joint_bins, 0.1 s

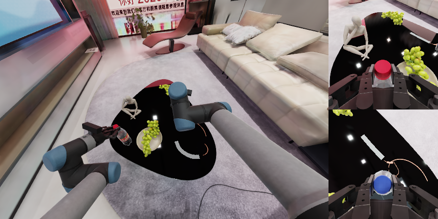R joints -182 -75 98 -136 -101 26, 657 -189 246, 36 -21 -91, -50 -87 0, 29. L joints -186 -78 125 -189 -109 14, 605 235 249, 71 -41 -57, -50 -87 0, 28. Camera 232 -45 781, 65 -5 -76, -16 -98 -8

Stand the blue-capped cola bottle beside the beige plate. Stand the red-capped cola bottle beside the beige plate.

133 126 130 128 126 133 1 128 128 128 128 128 128 0
